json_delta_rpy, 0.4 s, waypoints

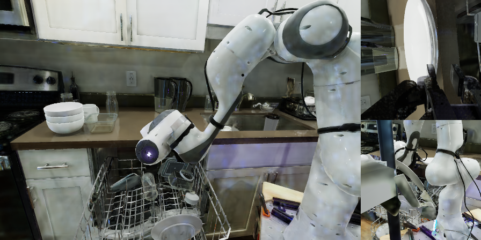R 573 -99 36, 28 -90 -32, -9 31 -95, 22. Camera 224 551 390, 40 -86 -33, -90 -44 6

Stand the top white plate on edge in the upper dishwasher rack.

{"arm": {"position": {"x": 13.6, "y": -40.4, "z": -1.5}, "rotation": {"roll": 1.5, "pitch": 0.5, "yaw": 0.1}}}
